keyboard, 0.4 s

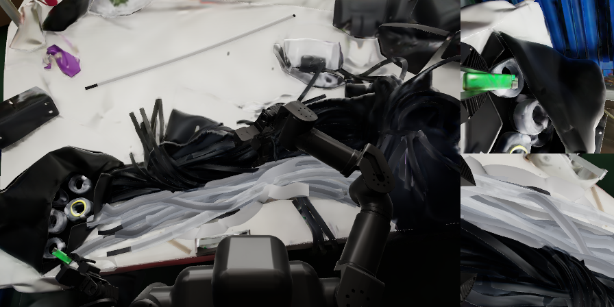R 64 990 436, -35 91 -24, -57 0 82, 94. L -566 1118 85, -77 45 44, 49 0 87, 23. Camera 1207, 1 91 42, 100 -1 0

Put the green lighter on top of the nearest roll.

R> x1 L> a16 f19 w8 x11
